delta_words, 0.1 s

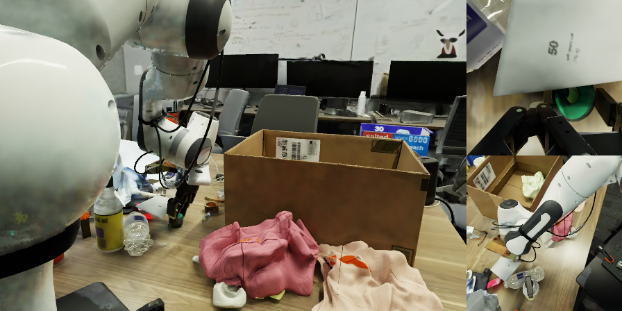R -175 441 874, -30 95 12, 38 0 93, 50. Camera 469, 0 27 96, 100 0 0

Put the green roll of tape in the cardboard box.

R right 1 down 8 away 5 tipnear 1 tipright 1 close 40
